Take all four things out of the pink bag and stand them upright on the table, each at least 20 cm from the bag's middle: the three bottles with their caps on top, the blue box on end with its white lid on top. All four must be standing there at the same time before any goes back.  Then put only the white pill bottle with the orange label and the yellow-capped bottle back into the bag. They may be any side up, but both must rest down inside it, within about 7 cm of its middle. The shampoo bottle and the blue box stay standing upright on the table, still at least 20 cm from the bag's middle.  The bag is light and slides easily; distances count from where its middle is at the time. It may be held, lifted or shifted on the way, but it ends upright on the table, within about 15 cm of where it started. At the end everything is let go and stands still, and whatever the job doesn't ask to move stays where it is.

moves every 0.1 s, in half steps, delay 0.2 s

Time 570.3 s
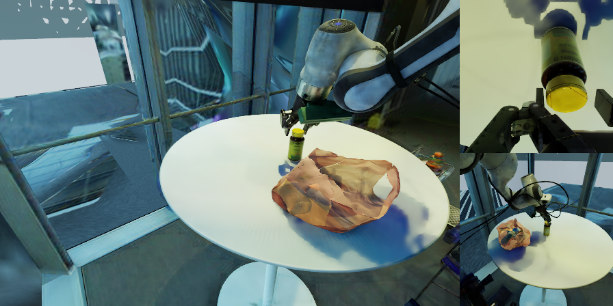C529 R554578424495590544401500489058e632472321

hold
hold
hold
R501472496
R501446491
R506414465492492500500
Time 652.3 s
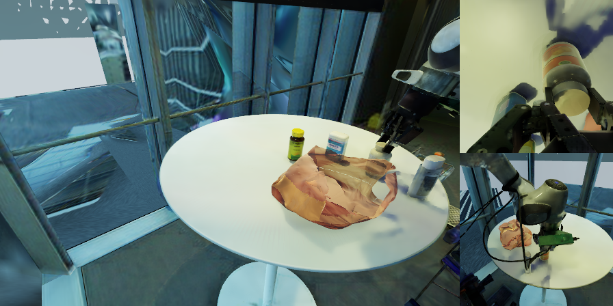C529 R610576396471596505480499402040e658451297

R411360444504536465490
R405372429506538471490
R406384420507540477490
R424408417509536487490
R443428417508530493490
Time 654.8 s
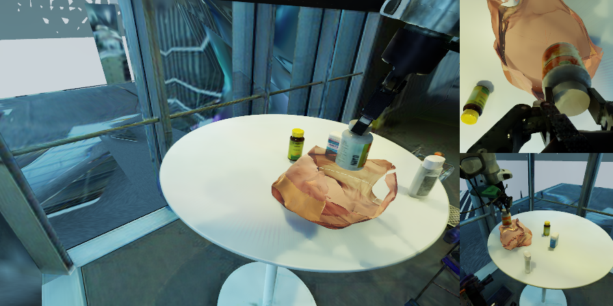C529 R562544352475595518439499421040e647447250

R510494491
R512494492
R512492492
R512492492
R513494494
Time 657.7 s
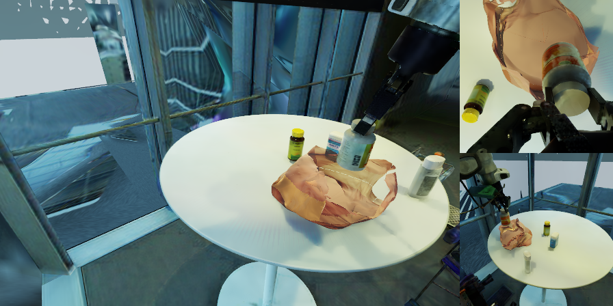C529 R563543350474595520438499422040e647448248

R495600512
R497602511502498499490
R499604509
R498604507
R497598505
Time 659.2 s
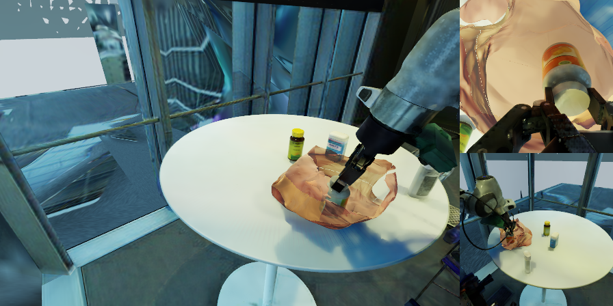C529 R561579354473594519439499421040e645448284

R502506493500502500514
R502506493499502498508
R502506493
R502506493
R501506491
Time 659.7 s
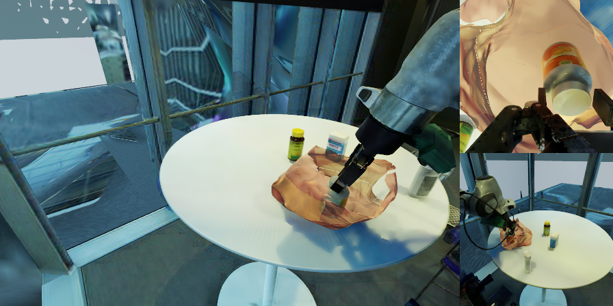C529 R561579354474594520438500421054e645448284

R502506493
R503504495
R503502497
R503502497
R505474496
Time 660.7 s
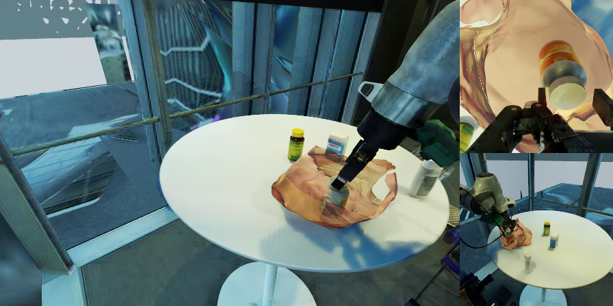C529 R561573355473595519435496424054e644447277

R501422577504524499500
R503452564499520498500
R499466571497520499500
R488472577498522501500
R481474588497524503500
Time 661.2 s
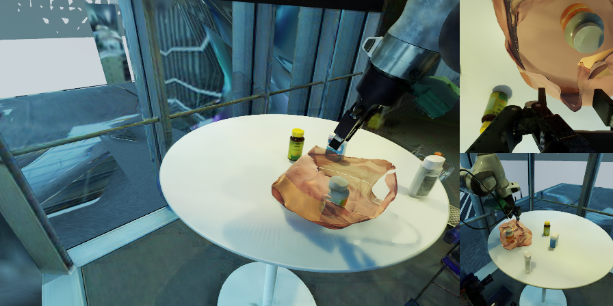C529 R562557367478594527425502434054e644446270

R480480571495520504500
R477484576495520504500
R477486582495522504500
R474484592495526506500
R478488578494520506500
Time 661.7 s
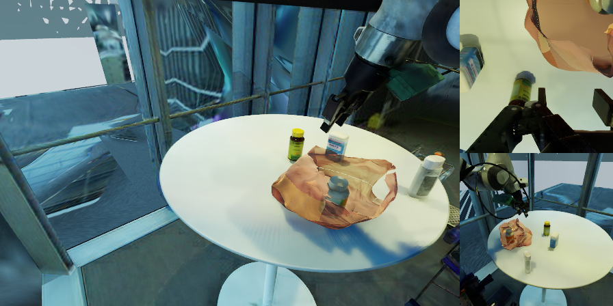C529 R561554381483593532417504445054e646448282

R477496582494522506500
R476502585495522504500
R475502594497526503500
R476502577497520503500
R476512579497520503500
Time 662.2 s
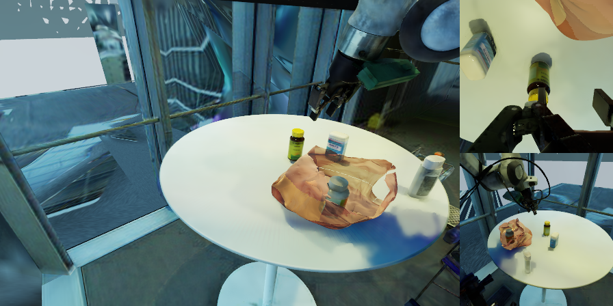C529 R560553396486593535409502458054e649452298

R477518576497520503500
R479522574496520501500
R479520567496518501500
R480516558498516501500
R483516547498512501500
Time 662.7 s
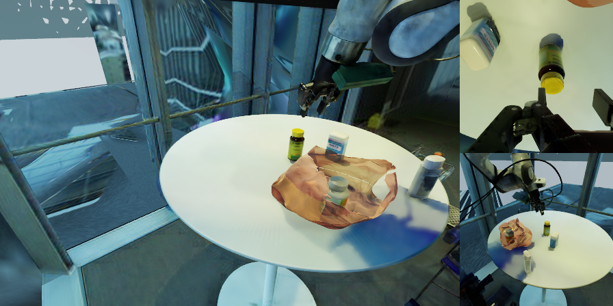C529 R558556409489593536405501470054e648458310

R486514536498510501500
R489514526498508501500
R492512521498508501500
R494510521500506500500
R493508519500506500500
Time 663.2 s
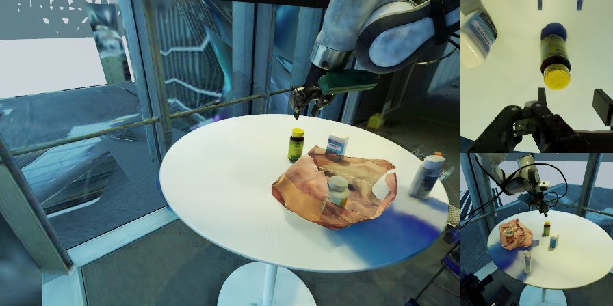C529 R556560415491593537403500476054e645463316

R493508519
R492504515
R493500513
R495496510
R495494510
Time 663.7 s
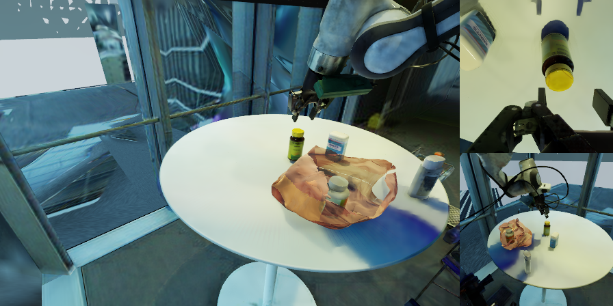C529 R556563417491593537402500478054e645465318

R496494508
R497494505
R499498503
hold
hold
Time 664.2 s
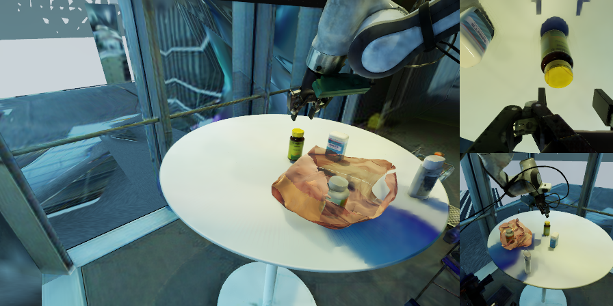C529 R555562418492592537402500479054e644465318

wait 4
R501516504500502500500
R502532508
R503554516
R499568523
R494568527
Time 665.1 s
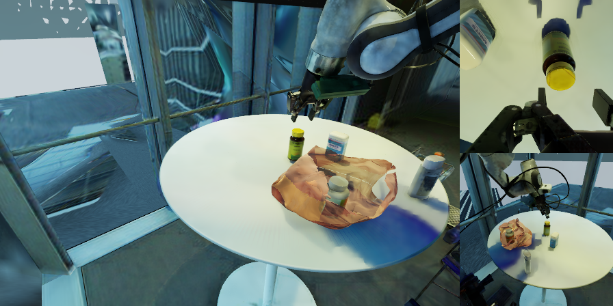C529 R556566418493593536402501480054e643467320

R487562527
R485548526
R484536522
R484522517
R486512515
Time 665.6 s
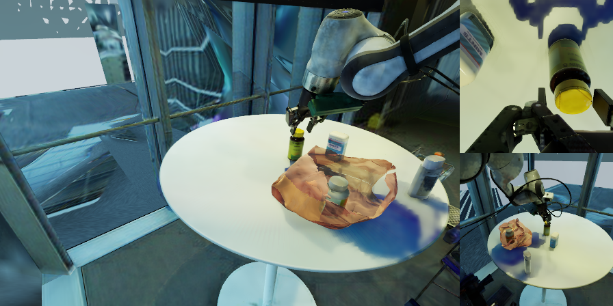C529 R557577421494593535402502480054e642472325

R487506512
R490502509
R492500507
R492500507
R492500507503500503460
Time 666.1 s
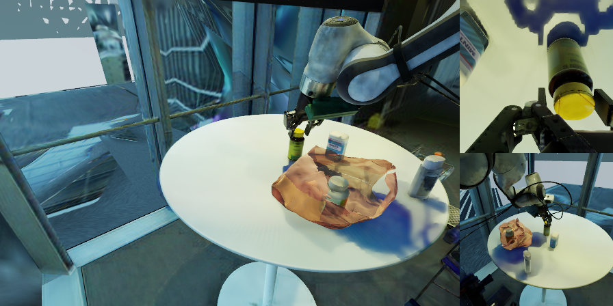C529 R556579422494593535402501480054e641474326

R492500507503500503460
R493500504501500504460
R497500503501500504460
R498502501501500502460
R500502500500500500460
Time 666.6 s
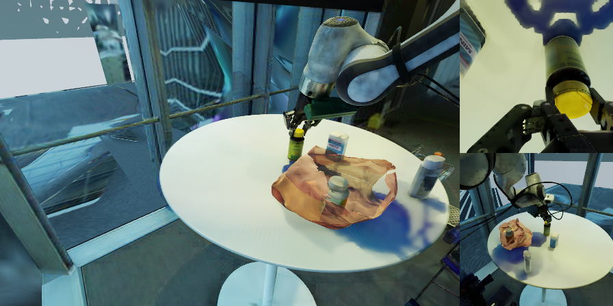C529 R555579423493593537402500480040e641474326

R499502498500500500460
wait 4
R503488495
R504474492
R508444485
R510414478
R523388451
R537376424
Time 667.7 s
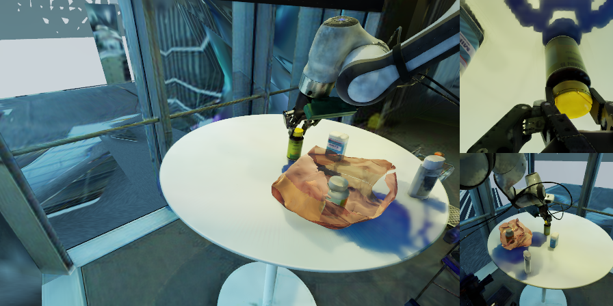C529 R554576424491592538402499480040e641472324

R555380393496500495490
R566390375495498491490
R564424396497498490490
R565440398498498488490
R562450401497498490490
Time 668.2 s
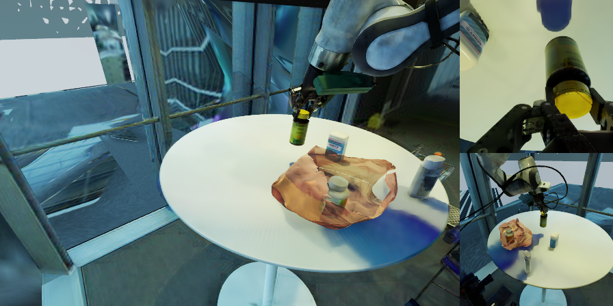C529 R556557412488592538402496481040e645461313

R556454403498498492490
R557450401498498492490
R556448397500498494490
R555450399502498493490
R554454397502498493490
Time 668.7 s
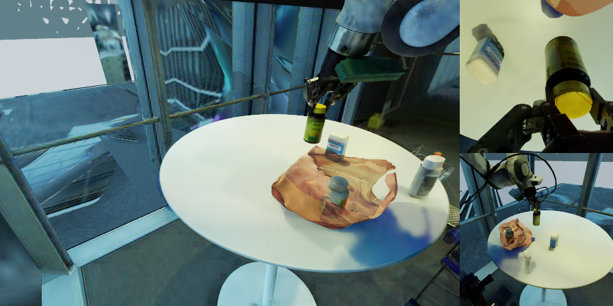C529 R561550398490593536402497481040e647452296

R555458395504498492490
R552464398505498494490
R553470400505498494490
R548478406505498494490
R545482415505498494490
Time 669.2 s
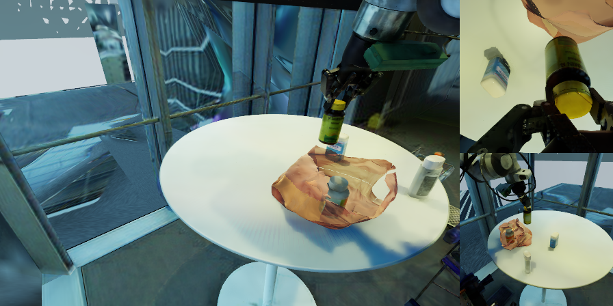C529 R565543382490593535402497481040e646447276

R543486428505500494490
R537490445
R534492454
R531496459
R529496464
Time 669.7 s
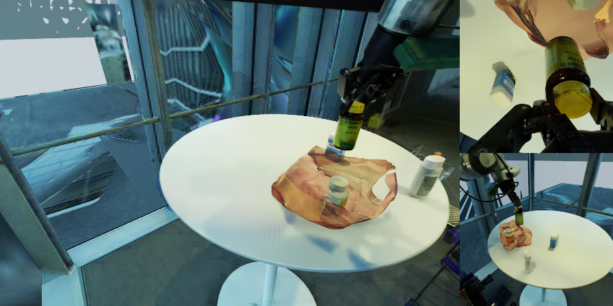C529 R568541371492593537402499481040e646446260

R527498466
R523496468
R523496468
R523496468
R523498472e512504463
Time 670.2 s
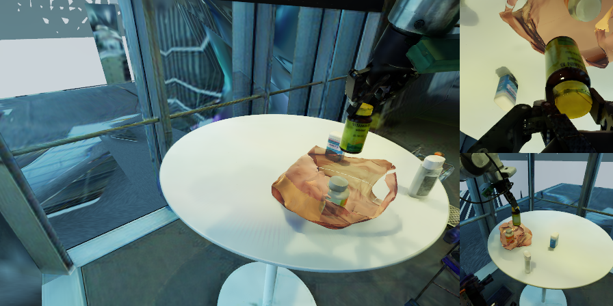C529 R570541367492592537402499481040e647447255

R520498477e511504469
R519498481
R519498486
R517498488
R517498488
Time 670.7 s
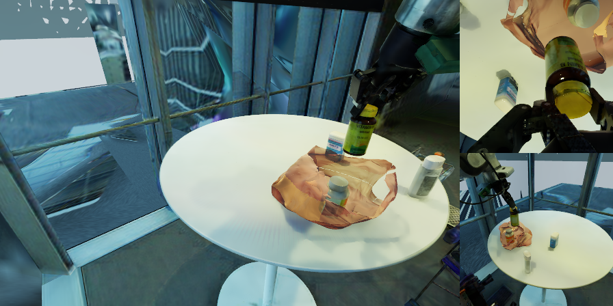C529 R571541365492592537402499481040e648447252

R515498489
R512498490
R508498491
R503498495
hold
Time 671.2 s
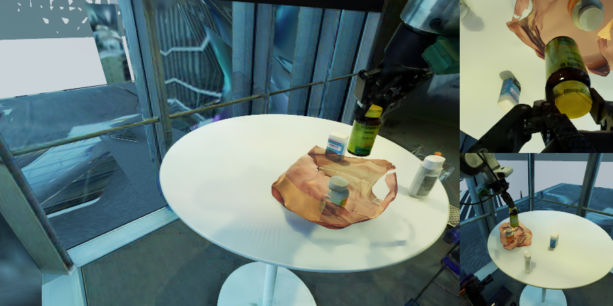C529 R573541364493592537402500480040e648447251

hold
R496504501
R496504501
R494528506
R491554511
R486582517
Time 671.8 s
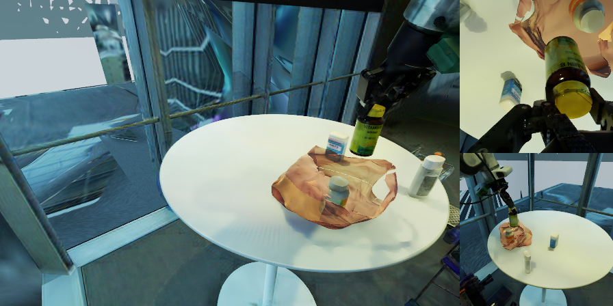C529 R573541363493593537402501480040e648447251

R482600524501498502490
R481602527
R480604525
R477602522
R476598518502502506490
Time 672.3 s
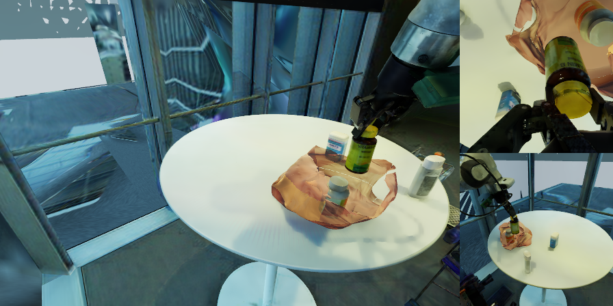C529 R574556364494593536402502479040e646446260

R475596514500502508490
R474594510499500509490
R473576506499500511490
R470560503497500511490
R466538504497500511490
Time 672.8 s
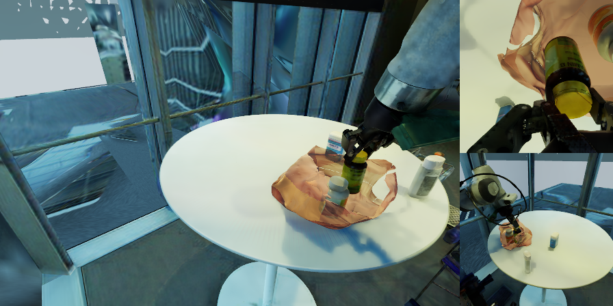C529 R575573366497593538402505479040e645447276

R466522504499500511490
R470510505499500511490
R476508505500502508490
R478504505500502508514
R480504504500500508514
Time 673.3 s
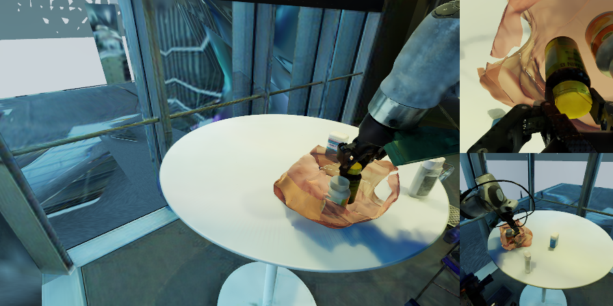C529 R573578366495593536402503479040e647448285

R480504504500500506514
R480504504500500506508
R482504503500500506500
R486504502498500507500
R492502502
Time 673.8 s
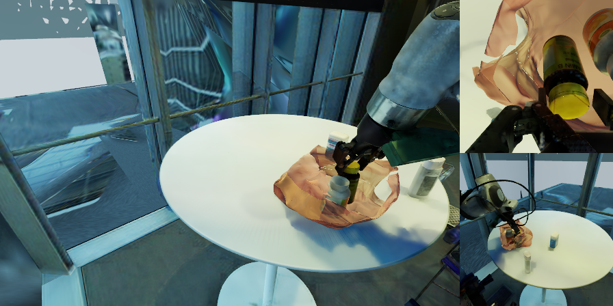C529 R571578367494593537402501480054e647448286

hold
hold
hold
hold
R502472493
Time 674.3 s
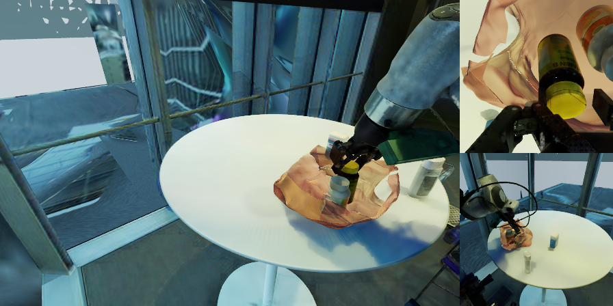C529 R570578367491593536402499480054e647448286

R503446489
R508412479
R516386472506498494500
R527374460510500491500
R537370449511500488500
R538380446510500491534
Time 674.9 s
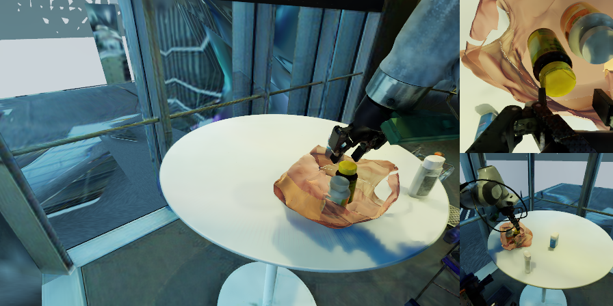C529 R567566366488594533402495479054e646447274

R538394448508500491534
R536430460505500494530
R531462472501500496521
R527486479499500496512
R522500485
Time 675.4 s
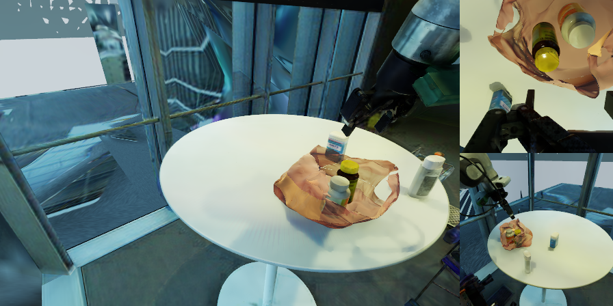C529 R570549360491592538402499479085e646447252

R516502485
R514500485
R510498486
R510496491
R506496494
